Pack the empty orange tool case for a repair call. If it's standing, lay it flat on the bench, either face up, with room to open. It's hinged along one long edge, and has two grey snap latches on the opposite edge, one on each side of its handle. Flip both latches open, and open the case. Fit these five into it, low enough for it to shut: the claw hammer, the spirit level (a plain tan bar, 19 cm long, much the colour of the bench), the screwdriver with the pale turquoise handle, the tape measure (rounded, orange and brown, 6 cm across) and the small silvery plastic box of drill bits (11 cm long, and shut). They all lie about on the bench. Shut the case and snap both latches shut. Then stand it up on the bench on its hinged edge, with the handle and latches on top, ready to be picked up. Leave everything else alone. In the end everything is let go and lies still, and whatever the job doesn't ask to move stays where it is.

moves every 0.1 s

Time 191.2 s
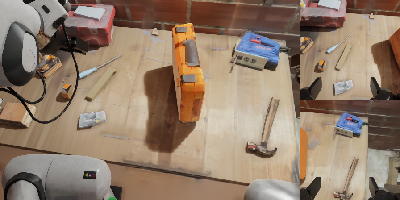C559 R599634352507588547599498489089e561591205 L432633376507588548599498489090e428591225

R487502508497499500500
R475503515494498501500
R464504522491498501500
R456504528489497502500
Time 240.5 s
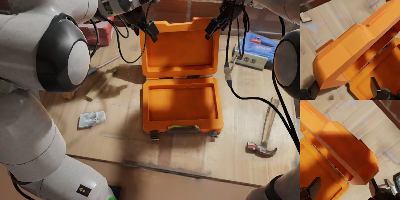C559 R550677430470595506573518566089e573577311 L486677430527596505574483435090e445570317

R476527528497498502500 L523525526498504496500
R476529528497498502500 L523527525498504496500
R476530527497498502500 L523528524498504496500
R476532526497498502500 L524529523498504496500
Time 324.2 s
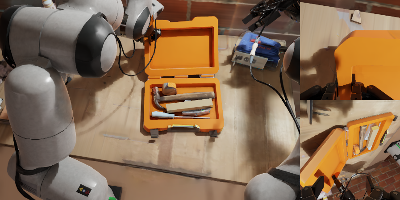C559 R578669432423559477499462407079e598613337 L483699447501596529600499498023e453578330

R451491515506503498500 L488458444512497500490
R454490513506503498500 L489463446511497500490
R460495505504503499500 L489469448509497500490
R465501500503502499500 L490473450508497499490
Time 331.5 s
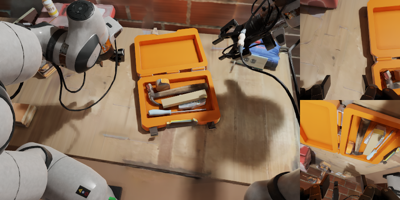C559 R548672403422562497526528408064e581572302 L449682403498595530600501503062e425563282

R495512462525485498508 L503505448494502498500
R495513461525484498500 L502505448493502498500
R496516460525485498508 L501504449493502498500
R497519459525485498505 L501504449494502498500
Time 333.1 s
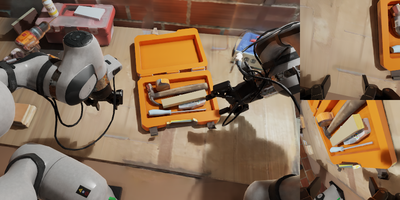C559 R542701362422562498561576476088e578566289 L448691358497600503600503501062e412572256

R505526499509495498500 L504506458496501497500
R507525501508495498500 L506505464497501496500
R513522503506497497500 L517506473499501496500e402554508
R519518505504498497500 L529507478500501494500
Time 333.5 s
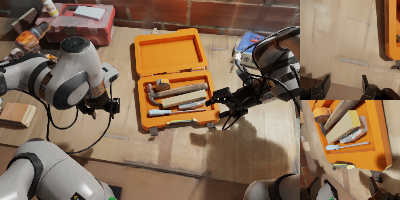C559 R542705360422562498562577482088e578567292 L445693352496600498600504501062e398579254

R523516506503499498500 L542511480501502495516
R526516507503499498500 L545515482502501498516e465512538
R526517506503499498500 L546519483502501500516
R528509504502498498500 L549521485
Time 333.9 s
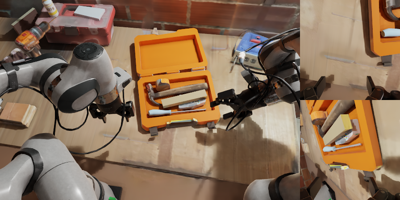C559 R547708361422562501561577482088e580568293 L457695348500600499600500501078e386584262

R529499501502497498500 L548523486
R523486492502497497500 L543526488
R516475484502497496500 L540527489
R510473482502497495500 L530524490
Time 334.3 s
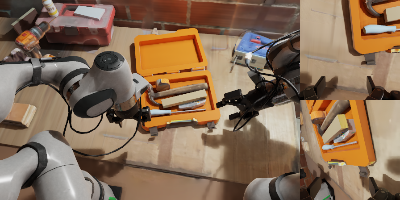C559 R552707359422562500561577483088e581568292 L471699345503600501600497500078e389578275

R505479481502497487489 L531523491
R502488481503496479489 L535521491
R500498481503495472490 L539524491
R496505481503494469500 L540528491
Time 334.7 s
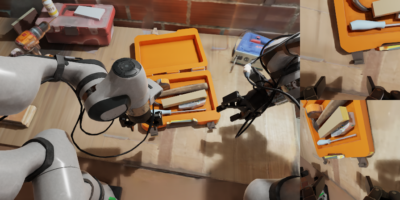C559 R552703354432573497573567485077e576564279 L482705343503600500600497499078e401571287

R494507482504494468500 L529534493499499503500
R495508484505494468500 L518539496499499503500
R498509486505494468500 L507540498499499503500
R499508487506494469500 L501539499499499503500
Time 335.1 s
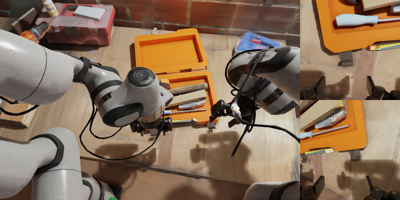C559 R549707347457590494590542490078e569563267 L489714342503600500600497500078e417566296

R499507489506494470500 L499534499
R498507491506494470500 L499530498
R498507494507494470500 L499524499
R498508497507494471500 L499520499
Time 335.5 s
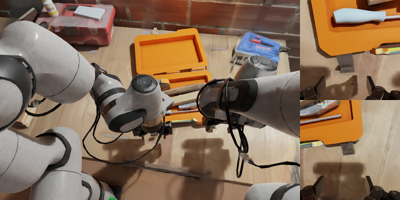C559 R547711342486599494599514495078e564563262 L489721342501600499600499501078e431564301

R499514500507495480500 L499513499
R501519503506496489500 L499509498
R504516507505497495500 L499505497
R503519510503498498500 L500503497
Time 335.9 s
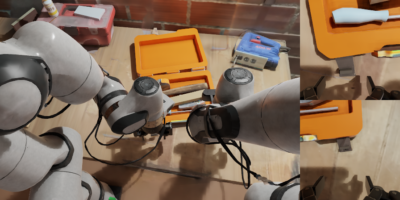C559 R547716339500600498600500498078e561564262 L489723343500600500600500501078e436564302

R499521512 L500503496
R496522512 L500503496
R493517512502498501500 L500503496
R492515511502498502500 L499502496
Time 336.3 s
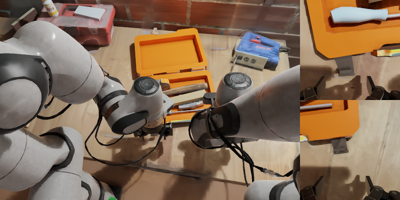C559 R549721339500600497600499497078e562564269 L489724342500600499600500500078e436564302

R492512512502497501500 L499502497
R493511513502497501500 L498502498
R492511513502497501500 L499501498
R491512513503498501500 L499501498
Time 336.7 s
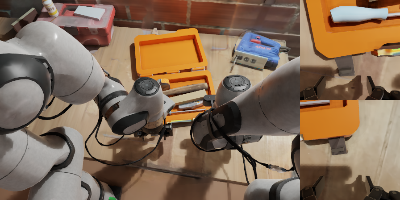C559 R549724339501600497600499498078e563564275 L489724342500600500600500500078e436564302

R490512513503498502500 L499500498
R490510513503498502500 L499500498
R490507512502498502500
R490504512502498502500
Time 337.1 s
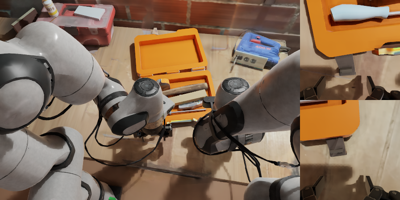C559 R549726339501600497600499497078e564564279 L488724342500600499600500499078e436564302

R490502513503498502500
R489500514503497502500
R490500514503497502500
R491501511502498502500
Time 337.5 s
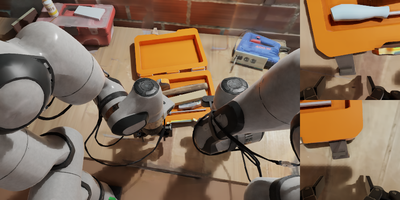C559 R548726341501600499600499499078e565564280 L488724342500600499600500499078e436564302

R494502508
R496502504
R498501501
hold
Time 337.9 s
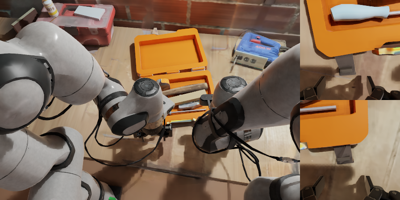C559 R547727342499600499600501499078e566565283 L488724342500600499600500499078e436564302

hold
R502498499
R502498499
R502498499
R502498499
R502498499
R502498499
R502498499
R502498499
R502498499
R502498499
R502498499
R502498499
R502499499
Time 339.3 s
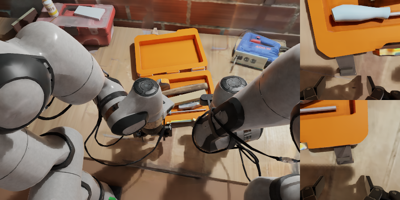C559 R547727342499600499600501499078e566565283 L488724342500600499600500500078e436564302

hold
hold
hold
hold
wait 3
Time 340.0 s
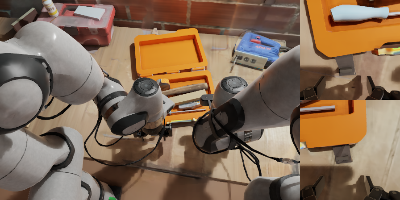C559 R547726342500600499600500500078e565565281 L489724342501600499600499500078e434564302

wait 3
R500487500 L498476500
R502473500 L496453500
R503460503 L495435509
R505451507 L498423519500496496500
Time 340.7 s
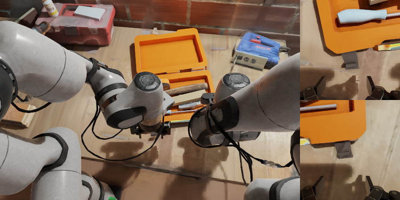C559 R547721341498600497600502499078e563564273 L486715342497600499600503497078e421565298

R507449512502500499500 L497437530499496495474
R508451514501502499500 L495457536499497497474
R508461516499505501506 L494480541499499499475
R507470518497508503506 L493497546498499502490
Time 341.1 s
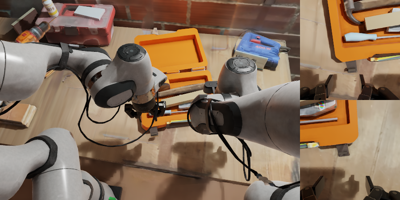C559 R549708344500600498600500498081e560564256 L485700353505600500600495502052e401570292

R506477519495511504505 L494505549498500504500
R507483522493514505500 L494509552497500505500
R508486525492516505500 L497511554497500506500
R509489527491516505500 L499511556498499506500
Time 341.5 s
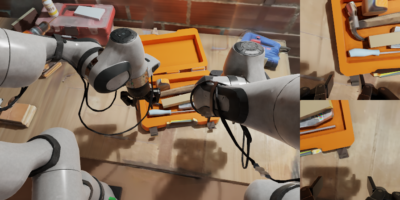C559 R550701348496600494599503487083e560564255 L481699365506600497600494503052e405569296

R508492529491516505500 L500511558499499506500
R508496531490516506500 L499510560500500506500
R509498532489516506500 L499509561501500507500e589487521
R510499533489516505500 L498508563502500507500e601490515
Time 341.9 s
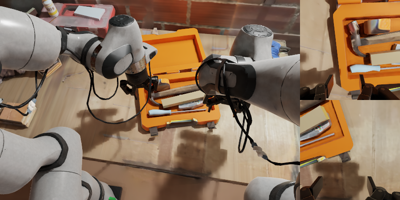C559 R550697354490599489596507473083e562564261 L480701378508599493600493505052e418567303

R512499534489516505500 L497507565503500508500
R513500534489516504500 L496507567504500509500
R514499534489516504500 L494505570505500510500
R515499534489516504500 L493504571506501511500
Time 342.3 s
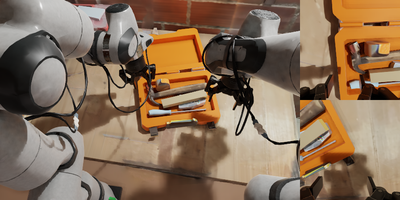C559 R551694360483597484591509459083e565563270 L478702392510599492599490507052e442566306

R515499534489515504500 L494504568504502511500
R516500534489515504500 L496505565503501510500
R517500534489516504500 L498506563501501507500
R518501534489516503500 L500506562501501506500
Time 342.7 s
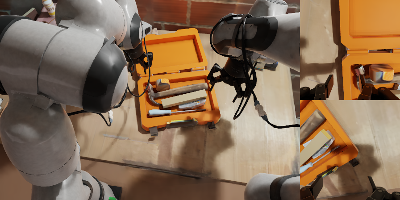C559 R552691367475595479584510446083e569564278 L474702408505600494600496509052e461571311

R519501534489516503500 L502507561500501505500
R519501534489516503500 L504509561500502504500
R519501534489515503500 L506511560500502504500
R519502534489516504500 L507513560500502504500
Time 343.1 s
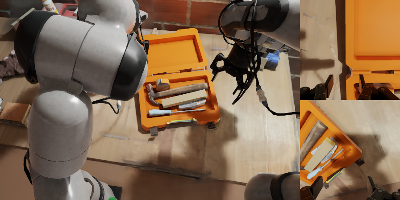C559 R553687374469592476575509435083e573565286 L470701423504600494599497510052e468578321

R519502534489516504500 L509514560500502504500
R519503533489516504500 L510516560499502503500e524547546
R519502534489516504500 L512517560499503503500e519549547
R518502534489517505500 L512519560499503502500
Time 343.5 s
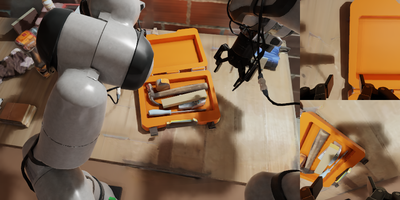C559 R555684381463589474566505425083e577567293 L467700438503600494599498512052e470586331

R517502534490517505500 L513520558499502502500
R517502534490518506500 L515530552498503502500
R517502534490518506500 L518540545498503502500
R517502534489518506500 L522551532498504502500
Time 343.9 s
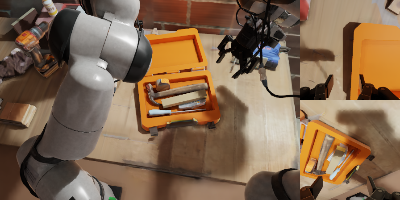C559 R556681388455585473555503416083e581570298 L464702451503600493599498514052e469595341

R518503534489517506500 L524559521499504502500
R518503534489517505500 L525561512499505502500
R519504534489517505500 L525559508500505501500
R519504534489518506500 L524552507500505501500
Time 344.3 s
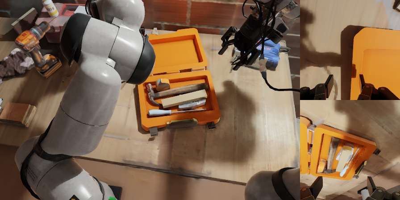C559 R557678395448581474543498410083e584573304 L464714453502600492599499514052e470603347

R519504534489518506500 L523545507500504500500
R520504533489518506500 L522535507501504500500
R521505533489517505500 L522528507501504500500
R500500500500500500500 L500500500500500500500
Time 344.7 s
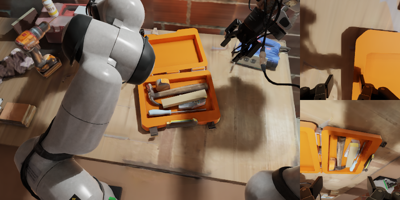C559 R558675402441577476531494405083e587576308 L463717454502600492599499515052e470604348

R500500500500500500500 L500500500500500500500
R500502496 L503499499
R507505498 L509502496
R513509499498504499500 L515508493498503501500
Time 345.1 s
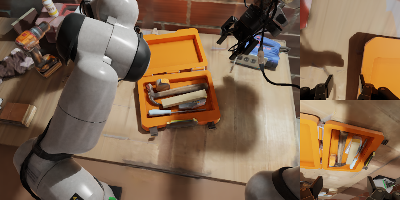C559 R555672402442578475535496406083e586575307 L459713456504600494598497518052e467603349

R515512498497504499500 L518512491498504502500
R514512499497504499500 L519514491498504502500
R511509501498503499500 L518514491498504502500
R506506503 L516513493499504502500
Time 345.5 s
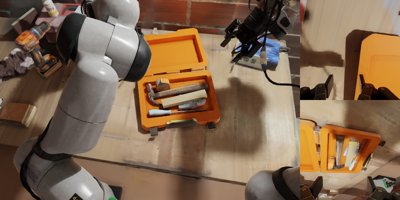C559 R558674400442577475532494405083e587575307 L461714455504600493599497517052e468603348

R502504505 L511512496499503502500
R499503505 L504509500
R499502504 L498506503
R499501503 L494503505
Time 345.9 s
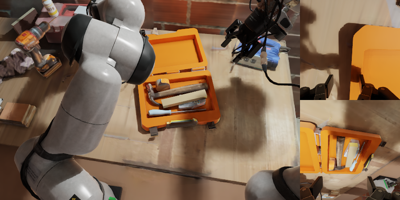C559 R558675401441577476531494405083e587575307 L464717453503600491599498514052e470604348

R499500503 L495499506
R500500503 L497498506
R501499502 L500498505
L502499504
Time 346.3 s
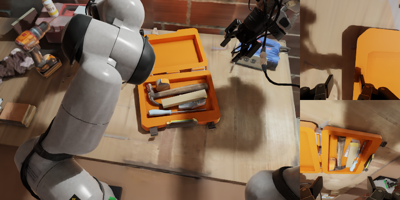C559 R558675402442578476531494405083e587576308 L463716454502600492599499514052e470604348

L502500503
L502501502
hold
hold
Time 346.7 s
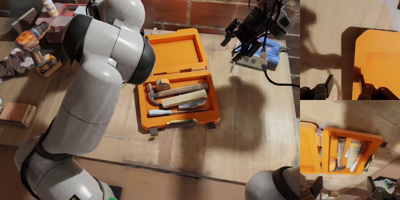C559 R558675402442578476531494405083e587576308 L463716454502600492599499514052e470605348

hold
hold
hold
hold
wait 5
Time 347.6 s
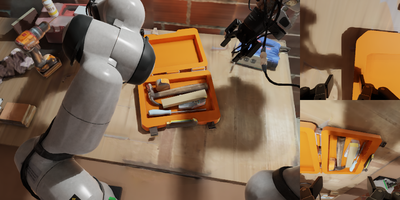C559 R558675402442578475532494405083e587576308 L463717455502600492599499514052e470605348

hold
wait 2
Le487492502
Le474486504
L499498499e461480506
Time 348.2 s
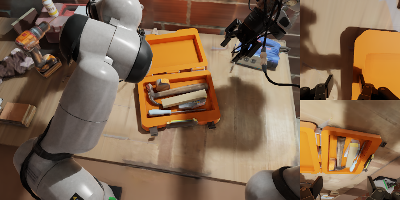C559 R558675402442578475532494405083e587576308 L464717454502600491599499513052e468605349

L499498499e453478506
L499498499e450480505
L500498498e450483504
L501498496
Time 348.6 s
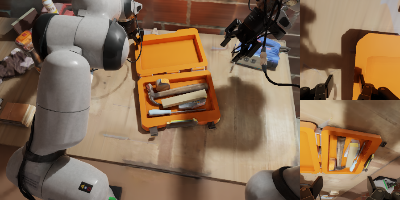C559 R558675402442578475532494405083e587576308 L463717456503600491599498514052e454600352

L501498495
L501498495
L501498496
L501498498
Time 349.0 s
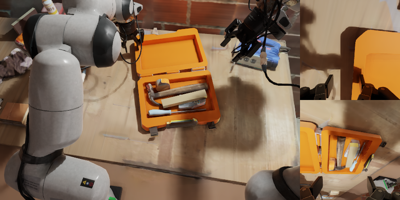C559 R558675402442578475532494405083e587576308 L464717454503600492599498514052e450598352

L499498500
L497498501
L496499502
L497500501
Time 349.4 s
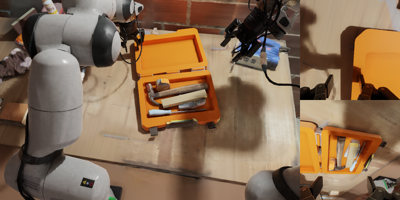C559 R558675402442578475532494405083e587576308 L463716454502600492599499514052e450598351

L498500501
hold
hold
hold
